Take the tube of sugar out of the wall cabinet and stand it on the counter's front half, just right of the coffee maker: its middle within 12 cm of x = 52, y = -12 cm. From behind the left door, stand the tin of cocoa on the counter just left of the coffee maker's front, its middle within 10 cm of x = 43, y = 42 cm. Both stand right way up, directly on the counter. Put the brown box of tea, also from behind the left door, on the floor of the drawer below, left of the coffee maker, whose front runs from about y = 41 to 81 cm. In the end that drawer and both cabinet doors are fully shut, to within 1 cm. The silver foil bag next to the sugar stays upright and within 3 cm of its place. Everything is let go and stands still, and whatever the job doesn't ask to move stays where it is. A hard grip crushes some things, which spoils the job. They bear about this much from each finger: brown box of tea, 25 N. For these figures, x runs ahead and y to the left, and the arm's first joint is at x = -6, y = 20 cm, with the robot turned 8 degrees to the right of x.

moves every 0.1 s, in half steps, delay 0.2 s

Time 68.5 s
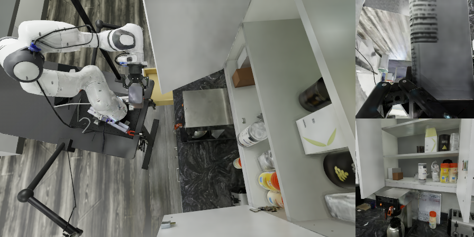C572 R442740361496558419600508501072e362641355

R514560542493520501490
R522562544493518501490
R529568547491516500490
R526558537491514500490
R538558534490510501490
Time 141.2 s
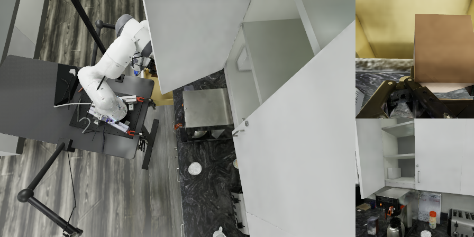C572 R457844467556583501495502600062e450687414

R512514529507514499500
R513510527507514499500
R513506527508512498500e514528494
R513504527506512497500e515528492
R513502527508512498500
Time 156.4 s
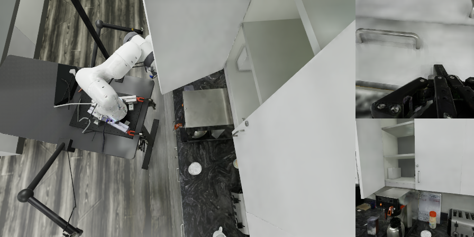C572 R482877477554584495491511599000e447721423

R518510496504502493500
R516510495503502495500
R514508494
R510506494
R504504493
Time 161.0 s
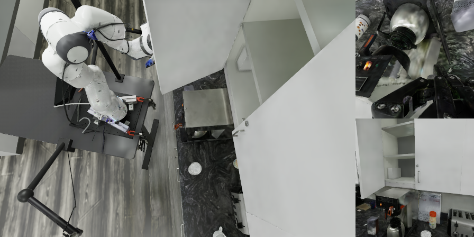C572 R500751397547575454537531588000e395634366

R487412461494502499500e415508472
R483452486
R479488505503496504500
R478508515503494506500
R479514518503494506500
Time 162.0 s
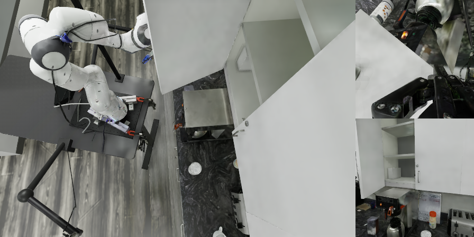C572 R498737390547572448540535585000e383634361

R502500505
R501502503
hold
hold
R511502479
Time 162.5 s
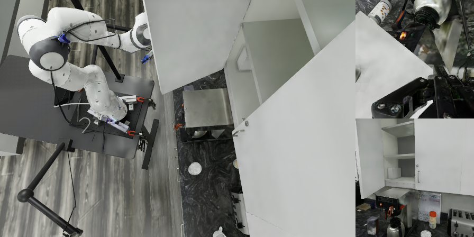C572 R498737391548572450539534586000e381635361

R523500458
R531498437
R538494425502500501500
R545490417503500499500
R548486415504498500500
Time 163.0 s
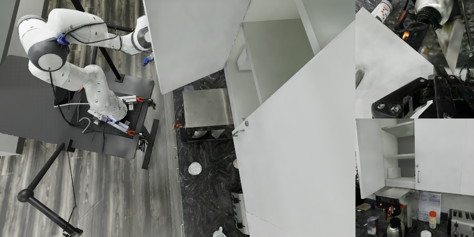C572 R501737385546574450539533586000e381635361

R500500500500500500500
R500500500
R490504519
R490502515
R493502505
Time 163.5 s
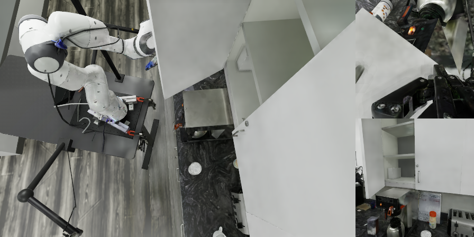C572 R503737382546575452538532587000e380635360

R495502502
R495500502
R495500502
R496500500
hold
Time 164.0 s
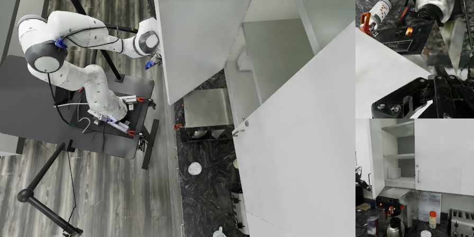C572 R503737382546575453538532587000e380635360

hold
hold
hold
hold
R504500502
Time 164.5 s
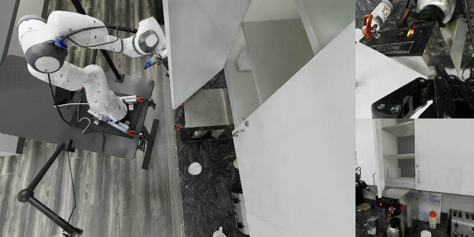C572 R502737382546574451540532586000e380635360

R504500502
R504500502
R504500502
R504500502
R504500502
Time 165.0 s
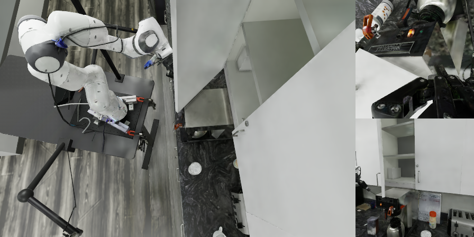C572 R502737382546574451540532586000e381635360

hold
hold
hold
hold
hold
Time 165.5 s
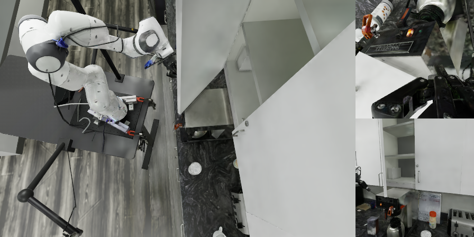C572 R502737382546574451539532586000e381635360

hold
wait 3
R513494471
R525490445501502498500
R529490438
R542488427
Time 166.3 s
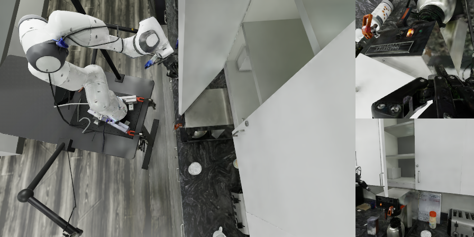C572 R503737381545574450540533585000e381635360

R551488427505496498500
R548490440506492501500
R545492450506492501500
R541494461505490503500
R543496466505490503500
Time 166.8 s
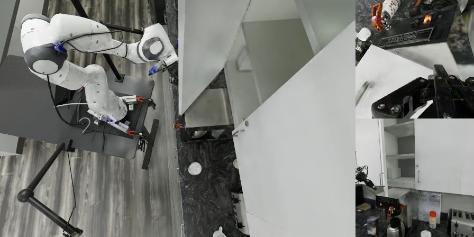C572 R510734367544574449544531584000e383634359

R545498467505490503500
R548500467504490502500
R549500468504490500500
R548500469504488500500
R548500469504488502500
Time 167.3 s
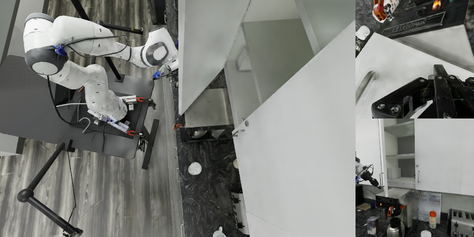C572 R516733361545575451544530585000e385634359

R550498470504488502500
R553496469502490501500
R566494463503488499500
R577494458503488499500
R588494454501486498500
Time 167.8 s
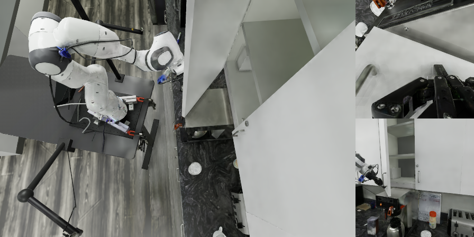C572 R522732356545575452543530585000e390634359

R596492452500486500500
R603492456498484499500
R608492460498484499500
R611492467497482496500
R614492470496482495500
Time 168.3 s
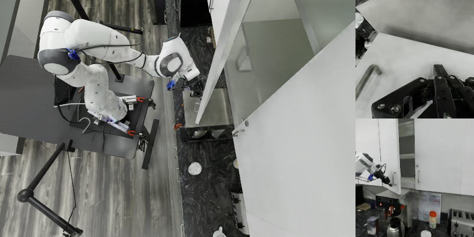C572 R536730348548574453540529587000e400634360

R608492477496482495500
R599492481496482495500
R585494485495484497500
R561496488496486498500
R552496492496486498500
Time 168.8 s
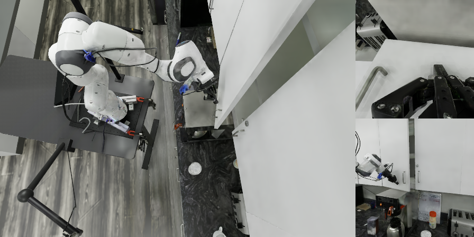C572 R553728345552571453536531588000e413635360

R545494492497486496500
R542492493497486496500
R539492491499488497500
R534494491499488497500
R533494493498488499500
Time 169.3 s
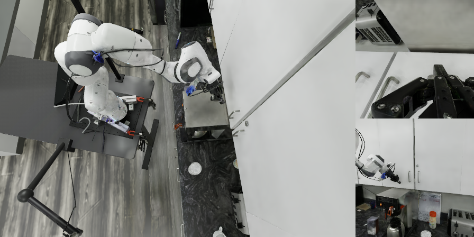C572 R559728345554570453535532588000e418637360

R532494492498488499500
R532494492498488499500
R526496494498488499500
R520496493498488499500
R515496492498488499500
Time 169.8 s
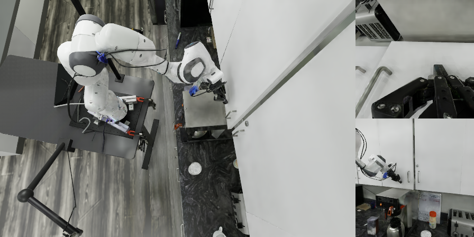C572 R563728344555569453534533588000e421638360

R513496493500490500500
R511496492501490498500
R509496491501490498500
R507498492500492500500
R503500495
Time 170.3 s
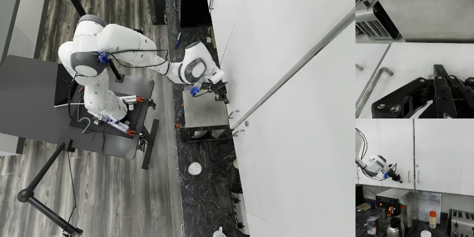C572 R564727344556569455532532589000e422638360

hold
R500500504
hold
hold
hold
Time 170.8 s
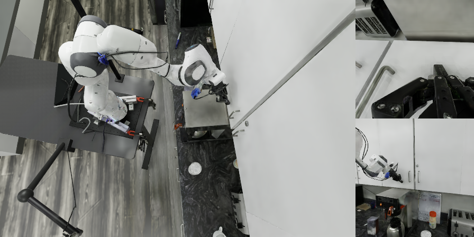C572 R565727343557569456530533590000e422638360

R475492500500500500529
R451484498500500500529
R434476496500500500540
R423472495500500500540
R421470494500500500539
R435478494500500500530
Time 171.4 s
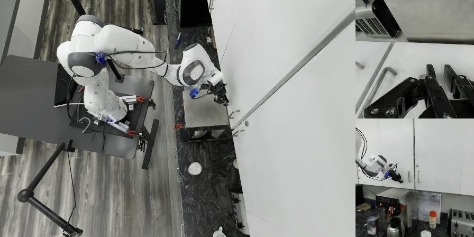C572 R561726343557569456529533590028e419637360

R440482493500502500540
R447488492500502500540
R453490490500502500534
R456490490499502502525
R457488491499502502516
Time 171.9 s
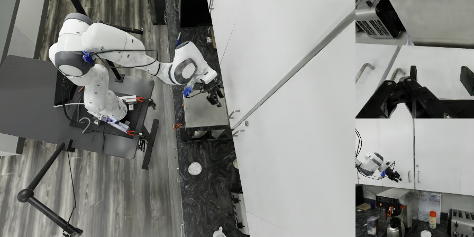C572 R554723343558569457529532590076e410635359

R457488491499502502508
R457488491
R462490491
R466494491
R473496492
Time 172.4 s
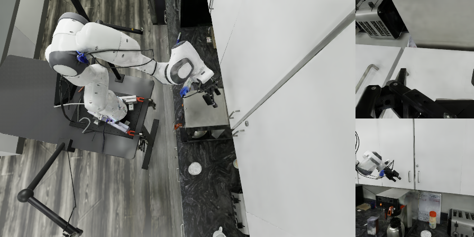C572 R551721343558569457529532590088e407634359

R475498491
R478498490
R478498490
R480496491
R485496494
